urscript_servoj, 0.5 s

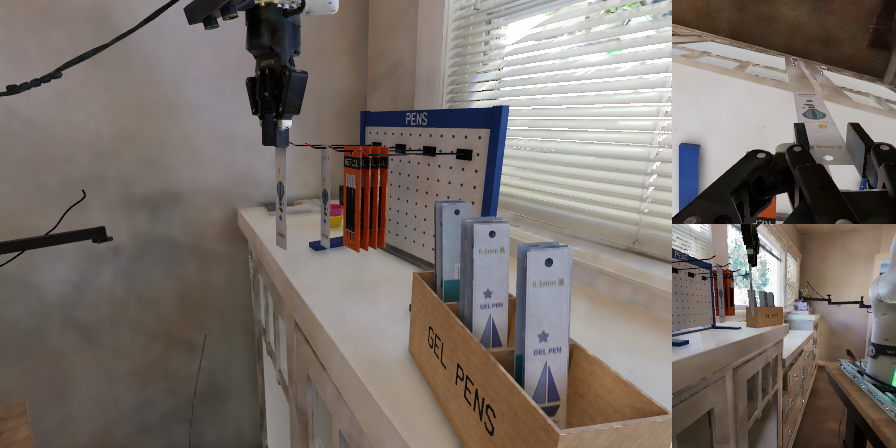R joints -11 -15 11 -114 2 98 5, 474 2 248, -4 0 -100, 10 100 0, 33. Camera 163 -463 272, 66 70 -27, 73 -68 0
servoj([-0.1979, -0.2610, 0.1836, -1.9910, 0.0341, 1.7085, 0.0797])
rq_move(160)

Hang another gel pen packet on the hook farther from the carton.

servoj([-0.1922, -0.1784, 0.2262, -1.9457, 0.0243, 1.7741, 0.2433])
rq_move(201)
